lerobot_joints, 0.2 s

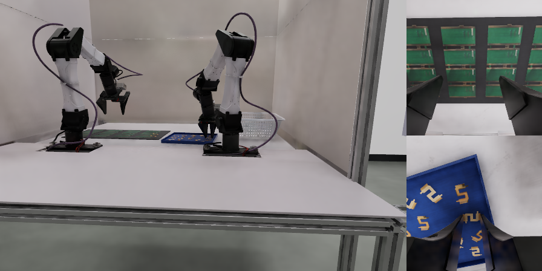R joints 29 79 40 -36 19 48, 224 -213 22, 37 -15 -91, -36 -93 1, 27. L joints -3 83 63 -38 -1 -1, 334 289 118, 52 -1 -86, -2 -100 0, 94. Camera -890 -273 226, 98 8 -18, 8 -100 0
{"right_j1.pos": 29.0, "right_j2.pos": 78.8, "right_j3.pos": 40.1, "right_j4.pos": -35.6, "right_j5.pos": 18.8, "right_j6.pos": 48.3, "right_grip.pos": 28, "left_j1.pos": -3.2, "left_j2.pos": 82.8, "left_j3.pos": 62.5, "left_j4.pos": -38.3, "left_j5.pos": -1.1, "left_j6.pos": -1.5, "left_grip.pos": 99}

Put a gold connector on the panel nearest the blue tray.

{"right_j1.pos": 29.0, "right_j2.pos": 76.7, "right_j3.pos": 43.5, "right_j4.pos": -41.1, "right_j5.pos": 18.8, "right_j6.pos": 48.2, "right_grip.pos": 21, "left_j1.pos": -3.2, "left_j2.pos": 82.8, "left_j3.pos": 62.5, "left_j4.pos": -38.3, "left_j5.pos": -1.1, "left_j6.pos": -1.5, "left_grip.pos": 100}
